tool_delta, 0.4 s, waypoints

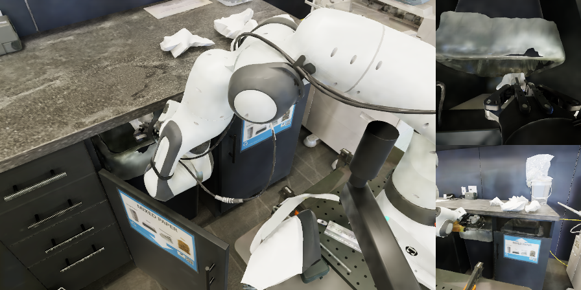R -237 718 790, -55 49 68, -78 1 -63, 16. Camera 581, 0 71 70, 100 0 0

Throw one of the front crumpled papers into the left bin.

R489505525500492501484
